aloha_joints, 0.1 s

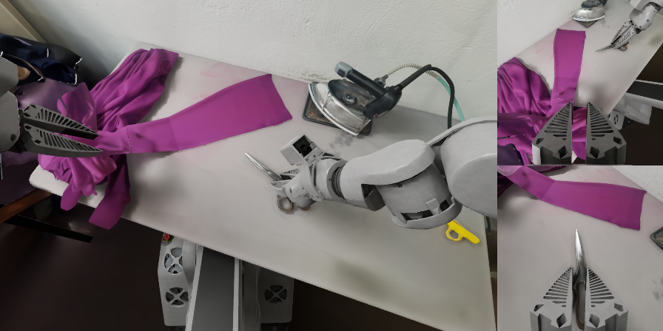R joints -56 -72 -27 -135 95 -67 -28, 255 -167 24, 32 27 -91, 65 -76 0, 30. L joints 40 86 23 -129 -41 61 -58, 294 243 169, 17 -38 -91, -91 -42 0, 35. Base. Camera 75 -72 552, 39 -2 -92, -2 -100 2
[0.690, 1.503, 0.403, -2.246, -0.717, 1.070, -1.015, 0.29, -0.970, -1.253, -0.472, -2.357, 1.657, -1.172, -0.493, 0.25, 0.000, 0.000, 0.000]

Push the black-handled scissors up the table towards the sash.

[0.690, 1.503, 0.403, -2.246, -0.717, 1.070, -1.015, 0.30, -0.945, -1.267, -0.514, -2.357, 1.663, -1.148, -0.493, 0.41, 0.000, 0.000, 0.000]
